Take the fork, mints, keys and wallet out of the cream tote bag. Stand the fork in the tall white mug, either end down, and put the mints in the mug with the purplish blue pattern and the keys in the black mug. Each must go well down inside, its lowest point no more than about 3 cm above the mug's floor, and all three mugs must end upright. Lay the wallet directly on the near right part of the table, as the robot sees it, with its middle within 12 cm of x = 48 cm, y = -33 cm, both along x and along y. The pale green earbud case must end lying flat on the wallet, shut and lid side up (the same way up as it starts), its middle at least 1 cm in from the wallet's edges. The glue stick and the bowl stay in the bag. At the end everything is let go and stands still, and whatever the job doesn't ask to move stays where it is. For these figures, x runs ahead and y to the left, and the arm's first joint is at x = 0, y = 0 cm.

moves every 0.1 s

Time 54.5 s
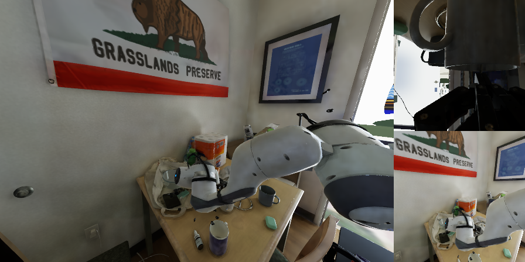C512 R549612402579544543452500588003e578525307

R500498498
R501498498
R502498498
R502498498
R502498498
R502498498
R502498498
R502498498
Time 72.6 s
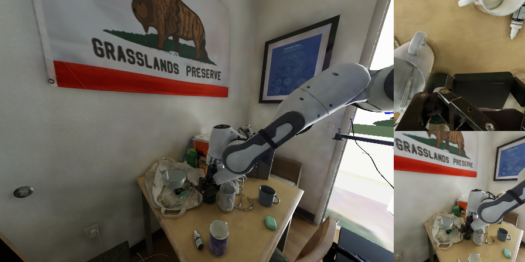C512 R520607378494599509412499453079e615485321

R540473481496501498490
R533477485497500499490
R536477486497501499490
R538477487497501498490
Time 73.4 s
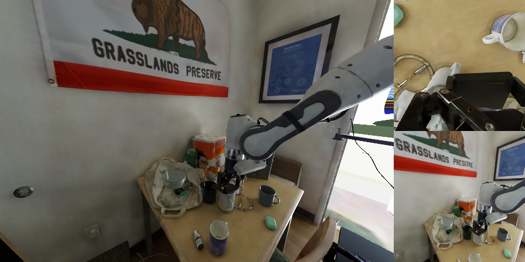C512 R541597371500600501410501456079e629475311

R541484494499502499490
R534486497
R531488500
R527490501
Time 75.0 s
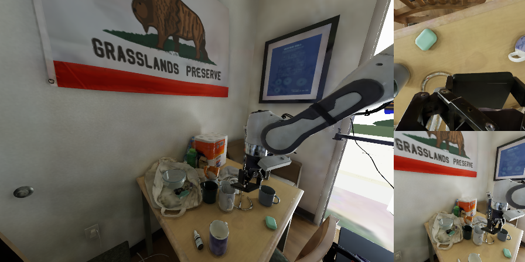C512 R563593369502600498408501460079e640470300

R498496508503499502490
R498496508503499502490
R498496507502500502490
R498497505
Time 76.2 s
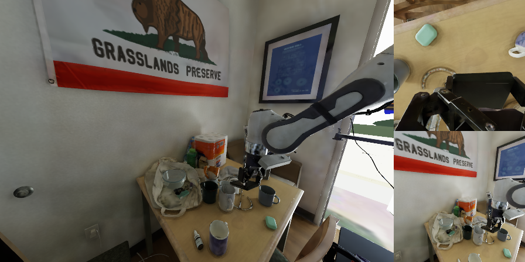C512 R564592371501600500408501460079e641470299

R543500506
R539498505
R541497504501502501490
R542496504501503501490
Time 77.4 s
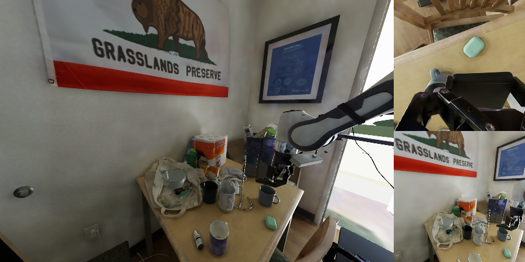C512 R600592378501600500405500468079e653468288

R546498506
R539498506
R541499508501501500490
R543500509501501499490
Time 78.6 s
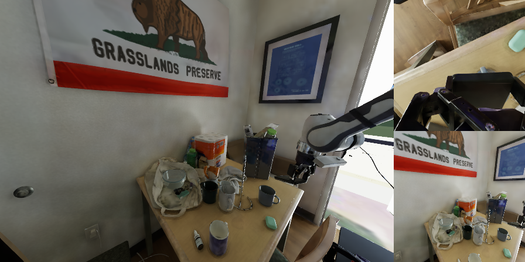C512 R631596389497600506403499476079e658468288

R523532535508501499490
R519535537508501499490
R517537540508501499490
R513531532506501499490
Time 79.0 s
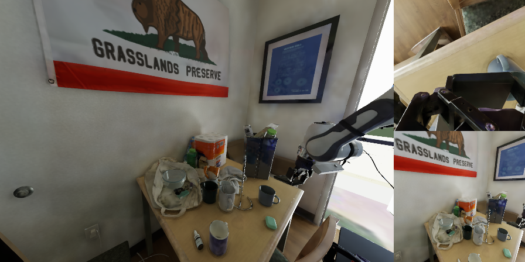C512 R636605398496599516402500479079e655469298

R511532534506501500490
R510533538506502500490
R511535543508502500490
R510531538506501500490
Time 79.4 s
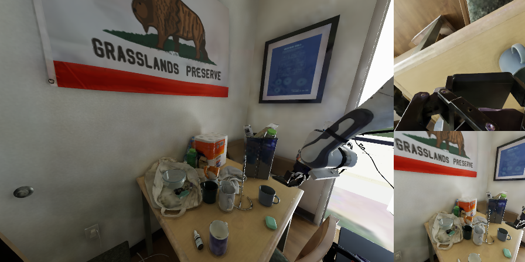C512 R639612406495597524402500481079e651471309

R509534539506501499490
R508535541506501500490
R508537545508501500490
R507534538506501500490
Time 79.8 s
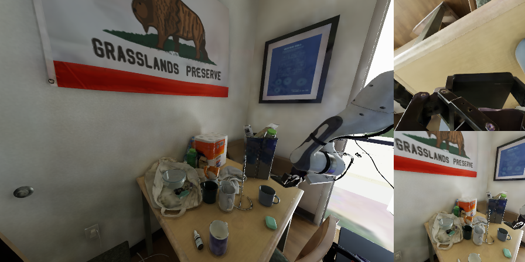C512 R642620415495595532401500484079e649476322

R506539536505501500490
R504542534505501501490
R502543534505501501490
R501536527504500502490
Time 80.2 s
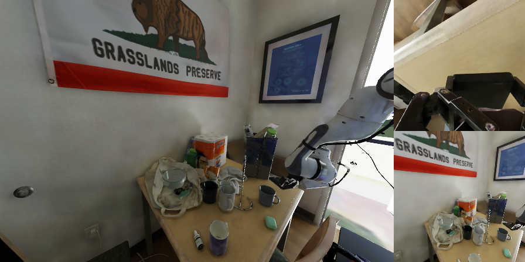C512 R644629422496593537401501486079e652483335

R499535520
R497532515
R495530512
R494527510
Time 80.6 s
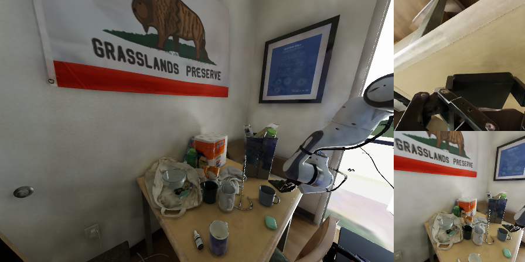C512 R645636424495592538401500487079e656489342

R494524509
R495521509
R496519509
R496518508
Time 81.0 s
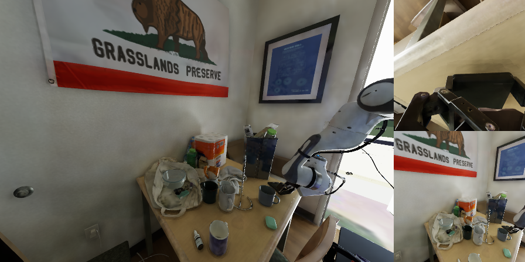C512 R645640424495592538401500486079e657492346

R496518508
R495518507
R495515507
R495512507
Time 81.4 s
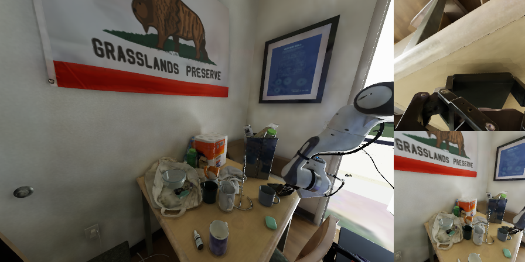C512 R645643424495592538401500486079e658494348

R496510507
R496508507
R497507506
R498505504
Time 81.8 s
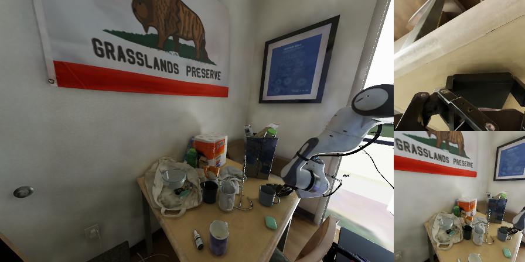C512 R644645426494592538401500485079e658496349

R499503502
hold
hold
hold
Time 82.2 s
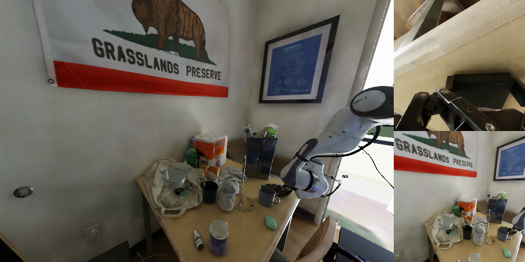C512 R644646427494592538401500484079e658497350

hold
hold
hold
hold
hold
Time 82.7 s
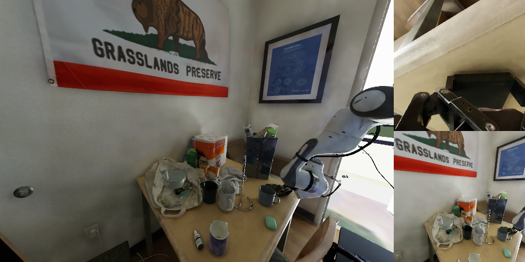C512 R644645427494592538401500485079e658497350

hold
hold
R500499499
R500499499
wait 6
R500499498499500499514
R500499498499500499509
R499499498499500500509
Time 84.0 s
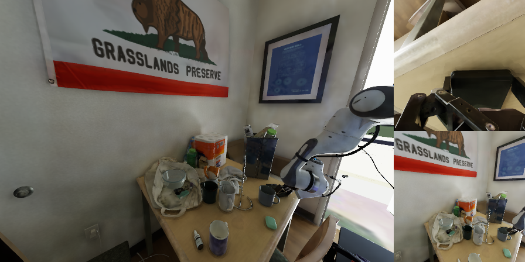C512 R644645427495592539401501485086e657496350

R499500498
R500501498
R500502498
R500502499
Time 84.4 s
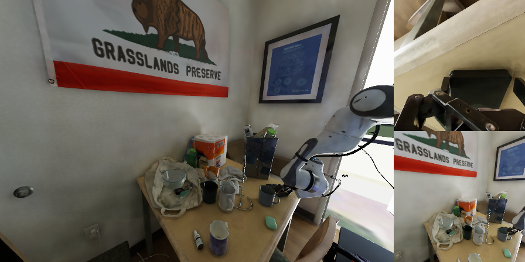C512 R644645426495592538401501485088e657496350

hold
hold
hold
hold
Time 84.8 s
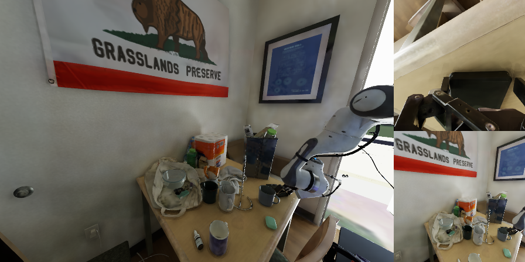C512 R644645426494593538401500485088e657496349

hold
hold
R499486501499500500500
R499471501497500499500
R499458499491501498500
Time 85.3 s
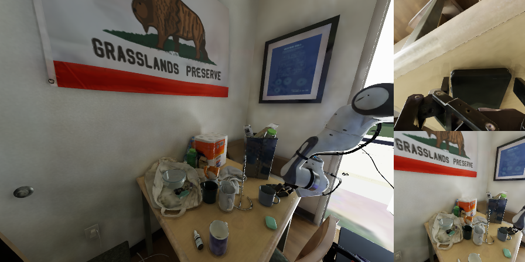C512 R645643426494594535401500485088e655493347

R497459499491500498500
R492452498488500498500
R491462498491501499500
R489457490492505499500
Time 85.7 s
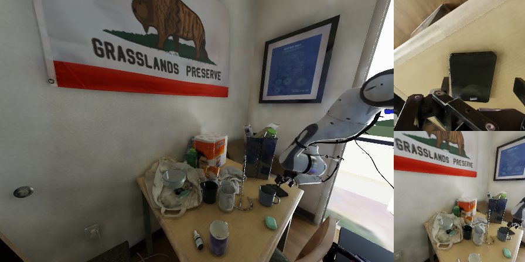C512 R643630425495597524401498486088e645484335

R485452483494509498500
R480459473494510498500
R473467465495511499500
R473478464496510500500
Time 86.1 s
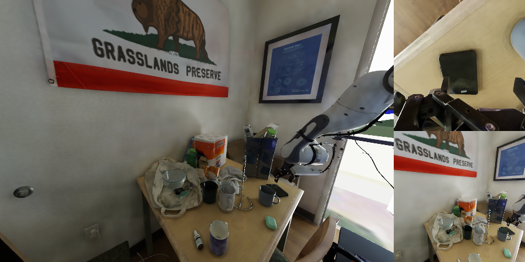C512 R636618419498598518400498497088e642477324

R473487462496509499500
R474493463496509499500
R474496465497509499500
R472498465497509499500
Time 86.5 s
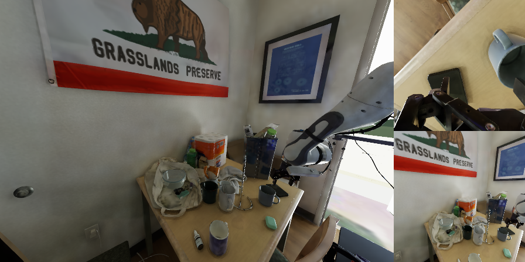C512 R627616408499599513400498507088e643474316

R471500465497509499500
R470501464497508499500
R469504465497508500500
R469506465498508500500
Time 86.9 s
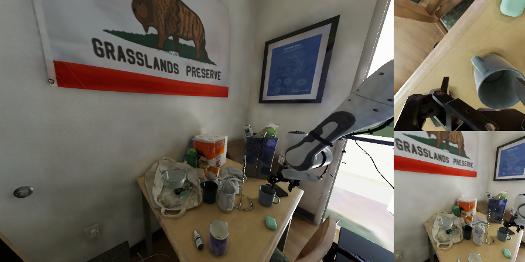C512 R617617398500600508401499516088e643472312

R469508465498509500500
R477506475499506499500
R477508476498506499500
R475511476498506499500
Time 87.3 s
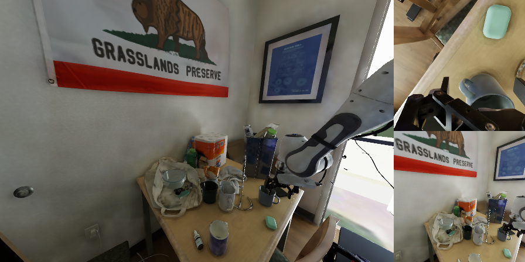C512 R610619388500600505403499524088e642472311

R473513473498507500500
R476512478499506500500
R478513481499505500500
R481513485499505500500
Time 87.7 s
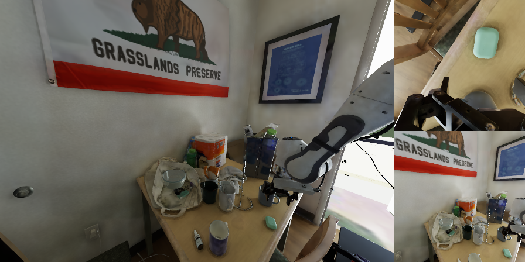C512 R603622380501600502405500530088e640472310

R483513488499505500500
R484514490500504500500
R486513493500503500500
R488513495501503500500
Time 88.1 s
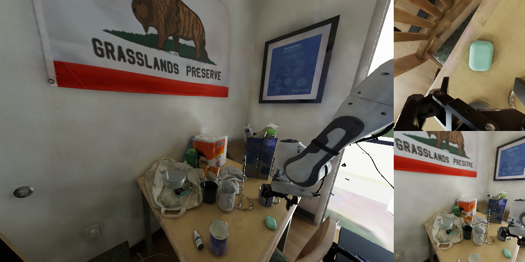C512 R600624376501600500406501533088e639472310

R489512497
R490511498501502500500
R490511498501502500500
R489511498
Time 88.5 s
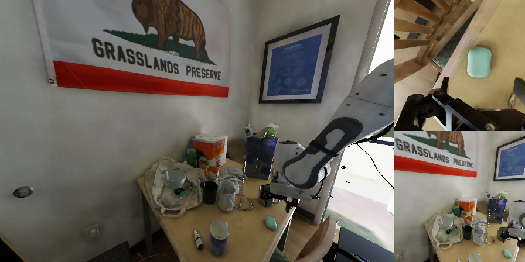C512 R598625374501600498406501535088e637473310

R491510500
R493509502
R494508504
R495507505
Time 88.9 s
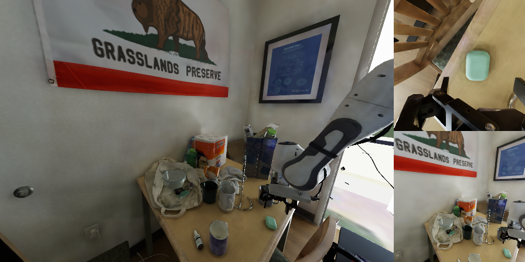C512 R597626373501600499407501536088e636473310

R496507504
R497505503
R498503503
R499500503
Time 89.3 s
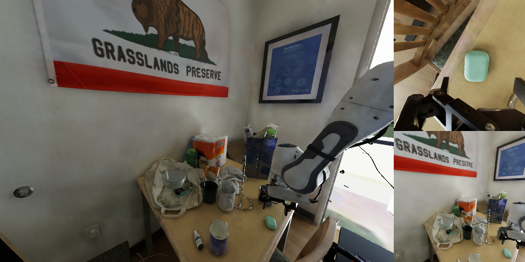C512 R596628373501600500407501536088e635474311

R499499503
R499498502
hold
hold
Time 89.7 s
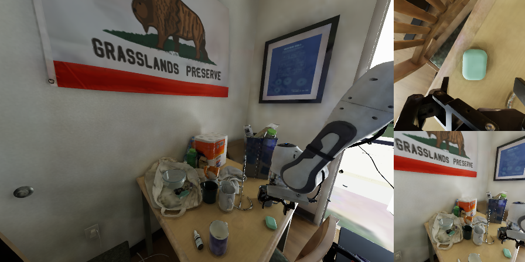C512 R596627374500600500407500536088e634474312

hold
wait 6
R502513498499501500479
R502524497499501500479
R502526497500500500481
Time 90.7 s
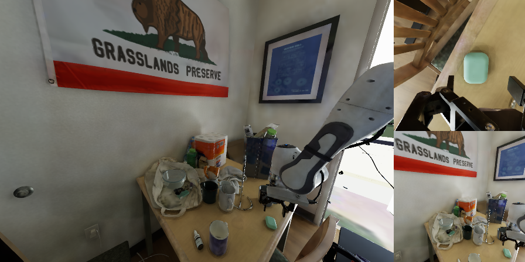C512 R596630373500600499408501538071e633475313

R503530500501499499491
R503528503
R502524505
R501521506502498501500
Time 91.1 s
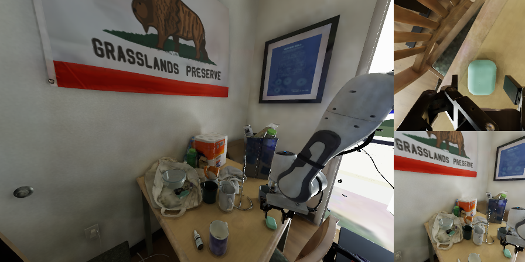C512 R597637371502600498408502539066e627478317

R500518507502497501500
R500516507502497501500
R500511506502498501500
R500510506
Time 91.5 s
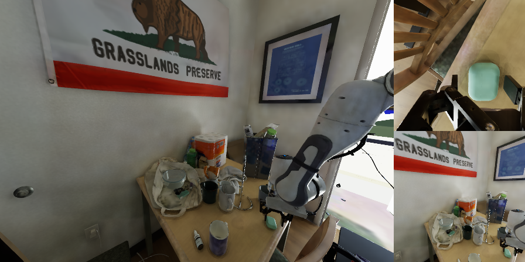C512 R597641372501600498408502539066e625480320

R500510506
R500511506502498501500
R501512506502498500500
R501509506502497500500
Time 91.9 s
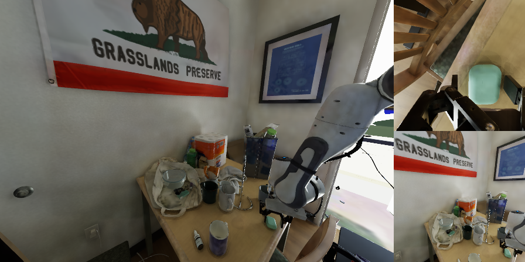C512 R597643372501600498408502539066e623481321

R501507505502497501500
R500504505502498501500
R500502505
R500501505
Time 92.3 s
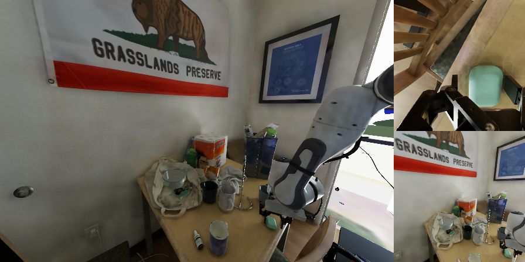C512 R596644372501600499408502538066e623482322

R500501505
R501501504
R501502503
hold
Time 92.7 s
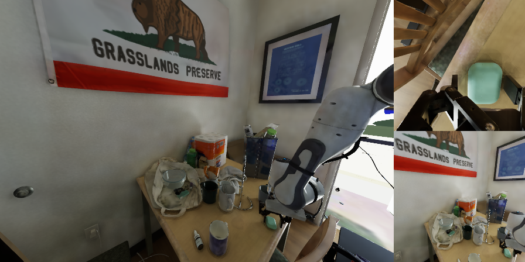C512 R597645373501600500407501537066e622483323

hold
hold
hold
hold
R500499500500500500460
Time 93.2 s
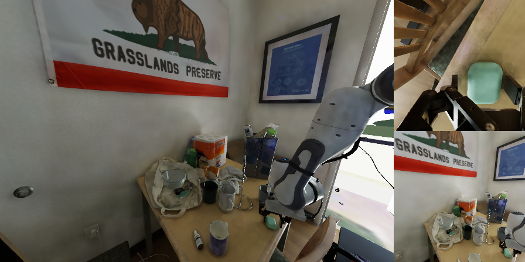C512 R597645373501600500407500537065e622483323

R500499499500500500460
R500499499500500500460
R500499499500500500460
R500499499500500500460
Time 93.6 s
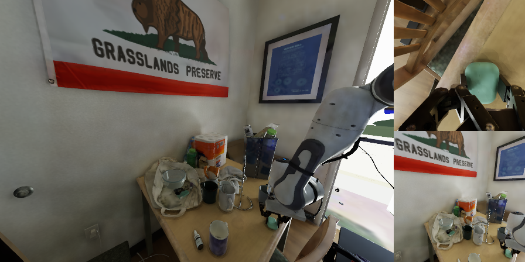C512 R597645373501600500407500537045e622483323

R500499499500500500460
R500499499500500500460
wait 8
R500484500
R500469502
